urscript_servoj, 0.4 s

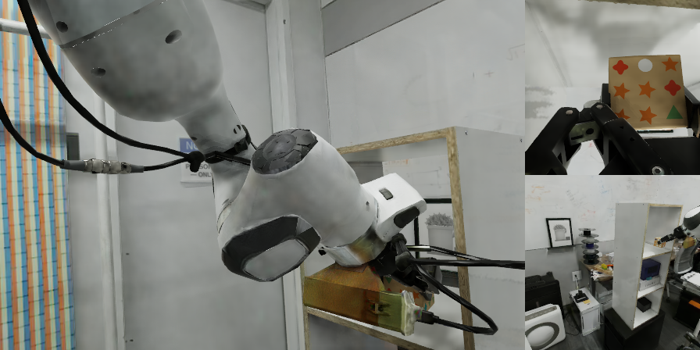R joints 89 -34 -104 -141 8 196 -49, 632 -150 66, 78 12 -61, -14 99 2, 59. Camera 151 -453 237, 58 81 4, 81 -58 -7
servoj([1.5582, -0.6009, -1.8131, -2.4536, 0.1424, 3.4235, -0.8539])
rq_move(83)

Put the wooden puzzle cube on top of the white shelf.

servoj([0.9785, -0.5243, -1.3081, -2.6714, 0.1251, 3.3025, -0.7961])
rq_move(198)
